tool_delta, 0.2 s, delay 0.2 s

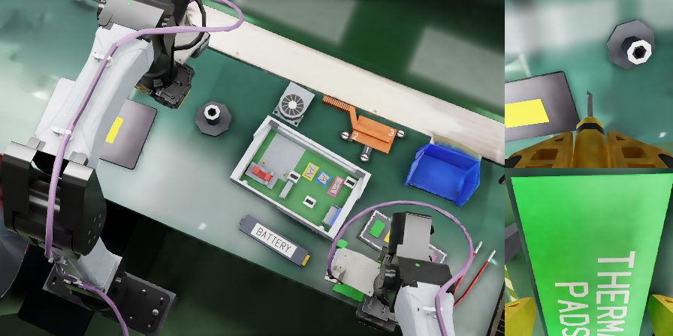R 214 1048 43, 0 100 0, 39 1 92, 72. L -137 919 348, 0 100 0, 85 0 -52, 19. Camera 1064, 0 97 24, 100 0 0

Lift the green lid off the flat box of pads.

R500499476500500501499 L500500500500500500486
